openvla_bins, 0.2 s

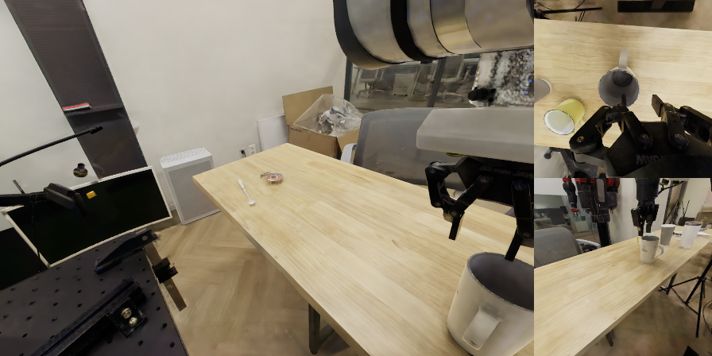R 273 79 275, 15 89 43, -63 -25 73, 49. Camera 385, -10 -88 -47

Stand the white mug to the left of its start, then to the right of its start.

123 116 116 128 128 127 254
